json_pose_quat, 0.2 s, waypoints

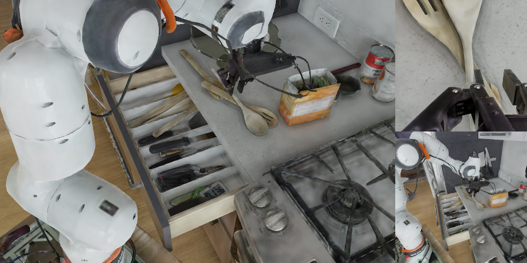R 568 36 83, 1 9 -100, -90 44 3, 26. Camera -99 -367 762, 51 42 -75, 65 -76 1
{"arm": {"position": [0.568, 0.036, 0.083], "rotation": [0.028, -0.528, 0.848, 0.037], "gripper": 0.026}}

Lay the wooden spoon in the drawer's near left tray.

{"arm": {"position": [0.592, 0.048, 0.075], "rotation": [0.041, -0.568, 0.821, 0.033]}}
